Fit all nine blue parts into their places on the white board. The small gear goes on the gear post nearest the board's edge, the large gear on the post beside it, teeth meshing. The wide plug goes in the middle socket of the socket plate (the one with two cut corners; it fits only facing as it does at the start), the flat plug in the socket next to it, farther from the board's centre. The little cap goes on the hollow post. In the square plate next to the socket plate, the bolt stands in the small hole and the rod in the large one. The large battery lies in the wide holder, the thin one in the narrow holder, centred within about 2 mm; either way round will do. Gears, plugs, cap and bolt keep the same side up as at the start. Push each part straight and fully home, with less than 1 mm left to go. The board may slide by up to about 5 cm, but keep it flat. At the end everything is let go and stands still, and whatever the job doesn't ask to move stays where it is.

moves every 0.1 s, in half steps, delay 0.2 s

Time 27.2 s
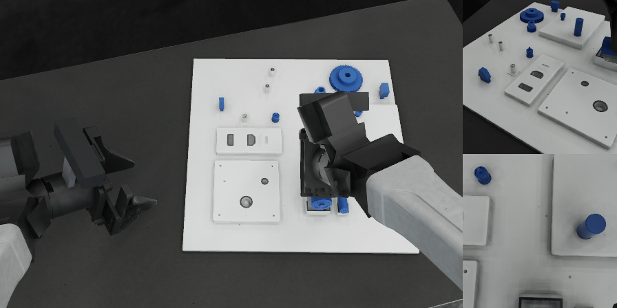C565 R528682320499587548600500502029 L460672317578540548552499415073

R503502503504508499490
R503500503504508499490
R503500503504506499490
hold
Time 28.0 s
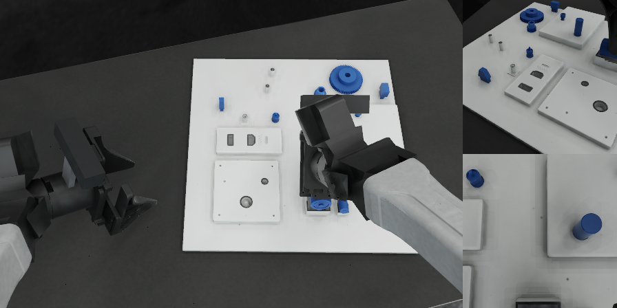C565 R529684321501587550600500499029 L460672317578540548552499415073

R499496501
R500498503
R500500506
R501500507
R503502509
R503504509
R501504510
R500506508503500500490
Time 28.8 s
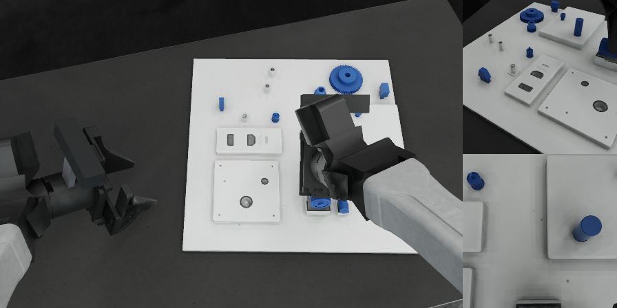C565 R529683321501586551600500498029 L460672317578540548552499415073

R500510506507500502490
R501512504511500500490
R504510504514500500490
R501498507520500500490
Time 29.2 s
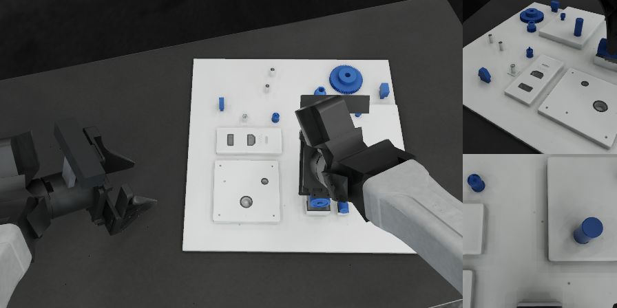C565 R529685321501586552600500498029 L460672317578540548552499415073

R501492507525500500490
R503492506523500500490
R503496506514500500490
R503498506508500500490
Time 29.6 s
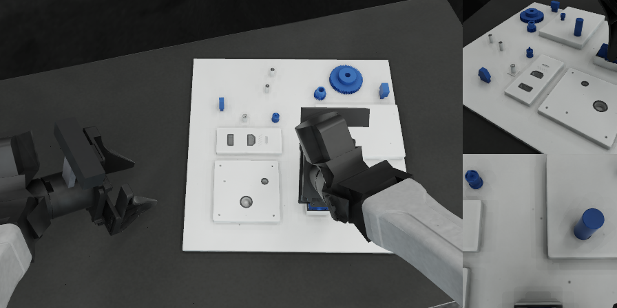C565 R529687321501581558600500498029 L460672317578540548552499415073

R501500504
R503500506
R503500506
R501500504
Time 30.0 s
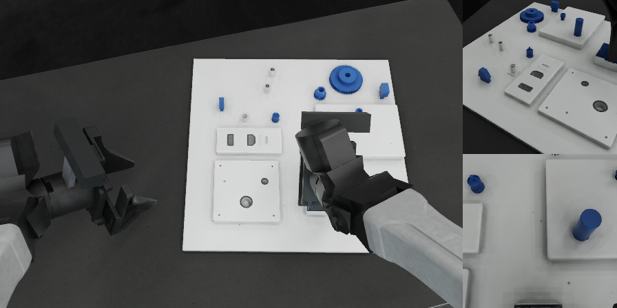C565 R529687321501579561600500498029 L460672317578540548552499415073

R501500504
R501500504
R503500506
R501500504
hold
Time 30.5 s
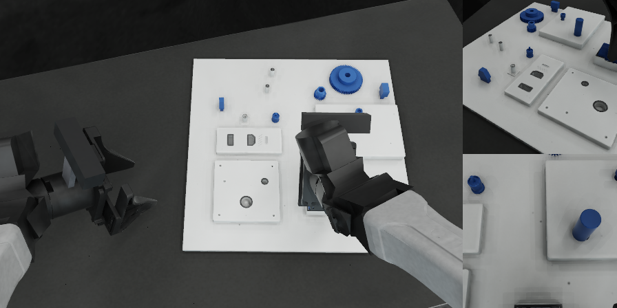C565 R529687321501579562600500498029 L460672317578540548552499415073

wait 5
R500498503500500500521
R499496501501500501521
R499482504506500503520
R499468504507500504500
R500448503511500506500
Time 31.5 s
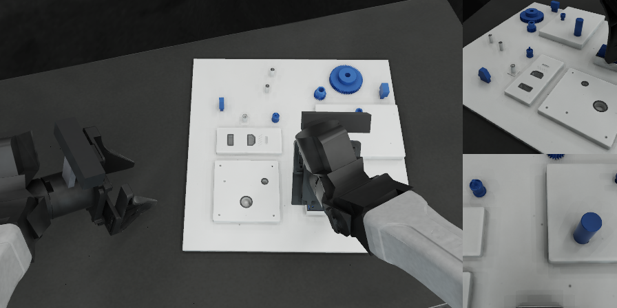C565 R528687322501578563600501498049 L460672317578540548552499415073

R497424506515500507500
R497410506520500509500
R497410506521500510500
R510428487514500506481
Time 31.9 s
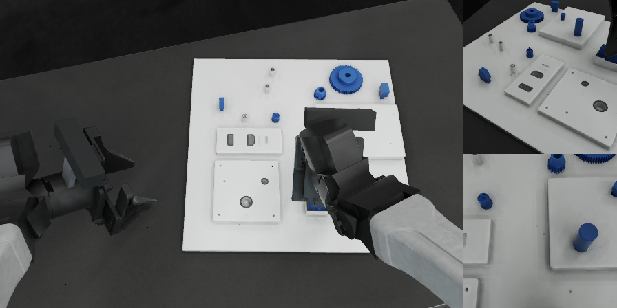C565 R528681323499574567600503498049 L460672317578540548552499415073

R522446468510500502480
R538472444506500497472
R546492430504500493490
R548514431503500492480
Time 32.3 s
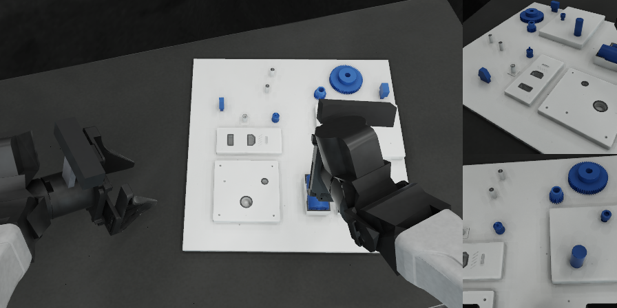C565 R529671321496568573600508498020 L460672317578540548552499415073

R541522444503498489500
R529518464503498492500
R519518479504498493500
R512514489506498494500
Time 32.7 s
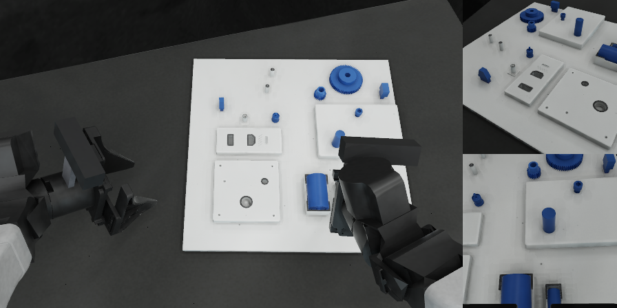C565 R536675310499568573600505497000 L460672317578540548552499415073

R510514493506496494500
R506510494503496494500
R504504501503496494500
R501502507501496496500
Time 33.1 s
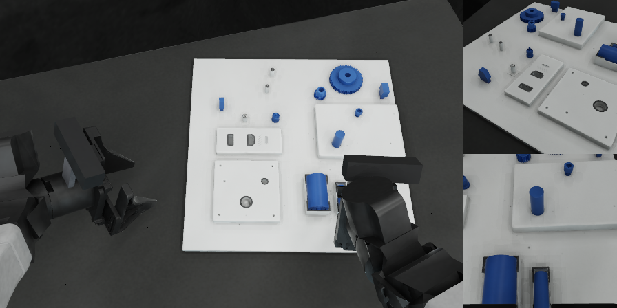C565 R539680307501568574600503496000 L460672317578540548552499415073

R503508509500496494500
R506516506497496494500
R506522503494496494500
R506522503494496494500
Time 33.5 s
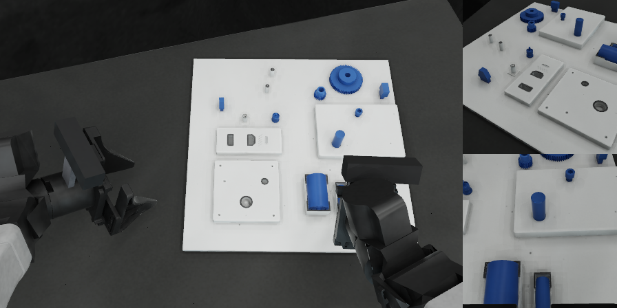C565 R538680309500565576600503497000 L460672317578540548552499415073

R507518502494496494500
R507514499494496494500
R507510496493498496500
R507510496493498496500
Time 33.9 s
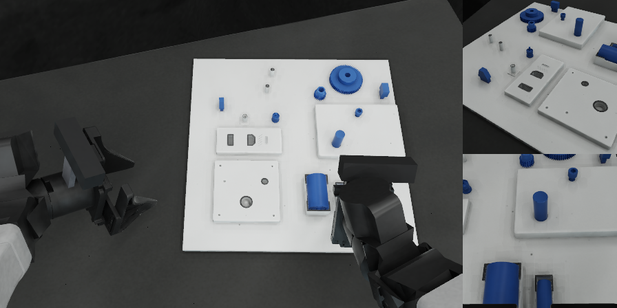C565 R538682310500565576600503497000 L460672317578540548552499415073

R507512493493498496500
R506512494493498496500
R506510494493498496500
R504508496494498497500
R503504494
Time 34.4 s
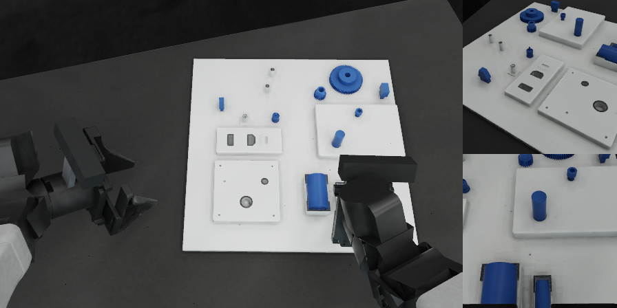C565 R538682310501566576600502497000 L460672317578540548552499415073

R500502494
R497502494
R497500497
R496498499
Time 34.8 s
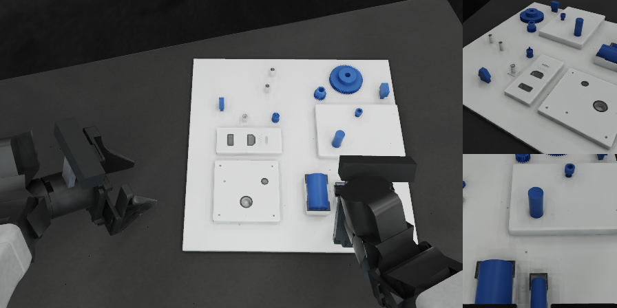C565 R539683310502567575600500498000 L460672317578540548552499415073

R496496501
R497494503
R497494503
R497494506
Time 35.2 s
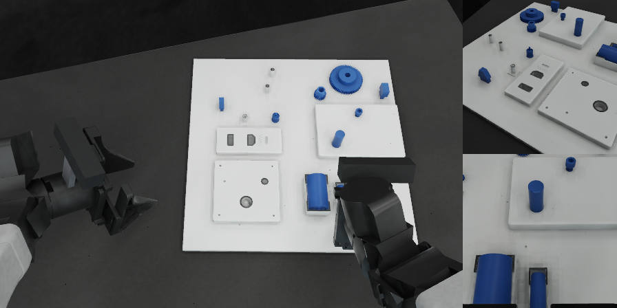C565 R539684309501568573600500498000 L460672317578540548552499415073

R497500506
R496506507
R496508510
R496510513
R494506517
R494500520507498504500
R494496525507498504500
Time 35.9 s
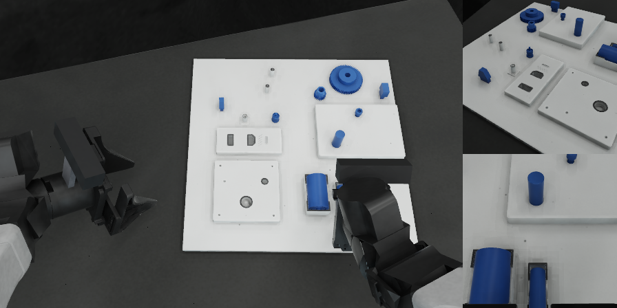C565 R539686308502570572600499498000 L460672317578540548552499415073

R495492527510500504500
R495492527508500503500
R492488530510500504500
R492488530510500504500
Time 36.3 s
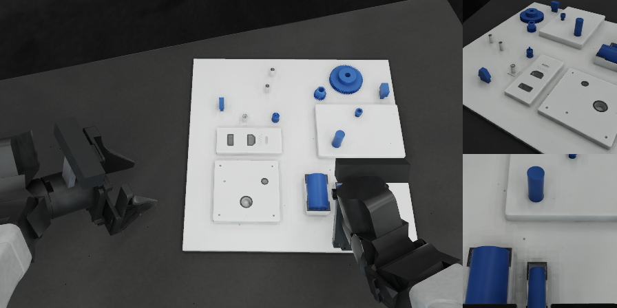C565 R540688309502570571600499499000 L460672317578540548552499415073

R492488530510500504500
R492488530510500504500
R492488530510500504500
R494490528510500504500
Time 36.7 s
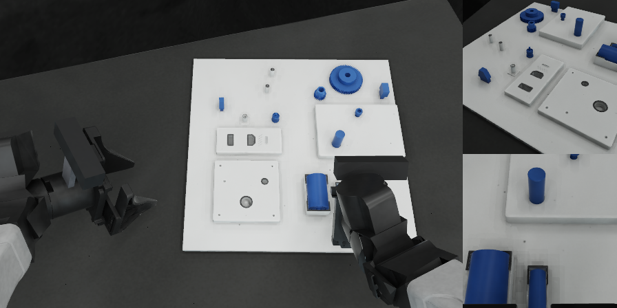C565 R539688310501571571600499499000 L460672317578540548552499415073

R494490528510500504500
R494490525510500504500
R494490525510502504500
R494490525510502504500
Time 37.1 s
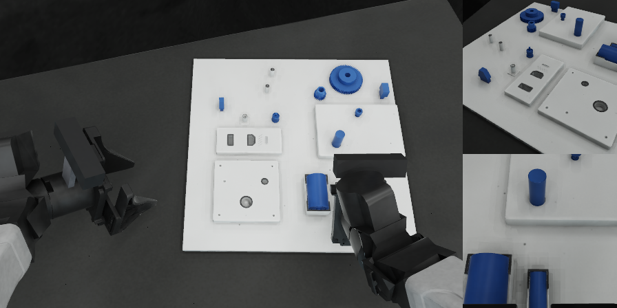C565 R539689311501571571600499500000 L460672317578540548552499415073

R494490525510502504500
R494490525510502504500
R494490525510502504500
R494490525510502504500
R494490525510502504500
R493490524510502504500
R493490524510502504500
R494490525510502504500
R494490525510502504500
R494490525510502504500
R494490525510502504500
R494490525510502504500
R494480517510500504519
R494470508510500504519
R493450513515500507517
R477430517524498516500
R478410521529498519500
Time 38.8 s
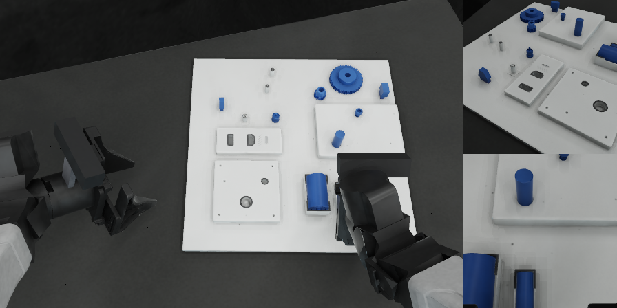C565 R542688311504571570600496498020 L460672317578540548552499415073

R480400519532500519500
R483402517531500517500
R486406514529500516500
R498424530520500512500
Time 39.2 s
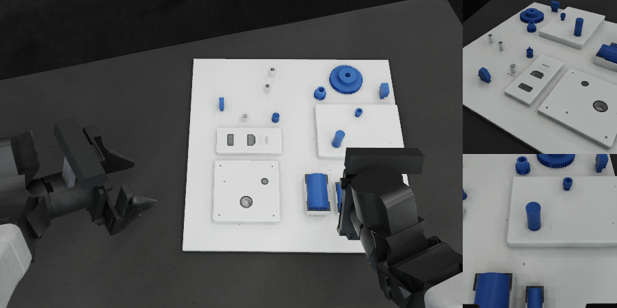C565 R540679312499564577600502499019 L460672317578540548552499415073

R509442547511500509500
R524464565503498503506
R540494570492498497506
R530514549487496496500
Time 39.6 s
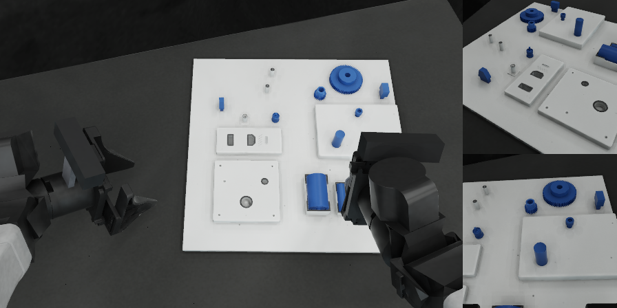C565 R540668318496556583600508499020 L460672317578540548552499415073

R528518543486492494500
R528514546486492494500
R532510553487494496500
R537510556487494496507
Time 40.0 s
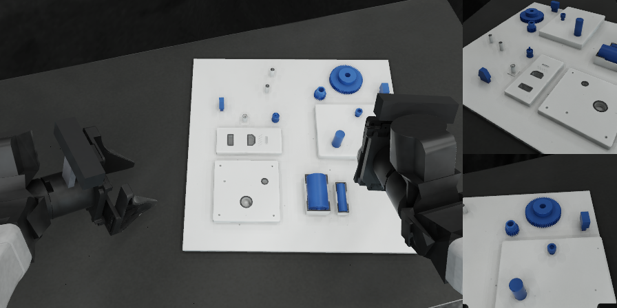C565 R547668329498559581600506498025 L460672317578540548552499415073

R539512554486494494507
R533512549486494494500
R535514550485494495500
R533518546485494495500
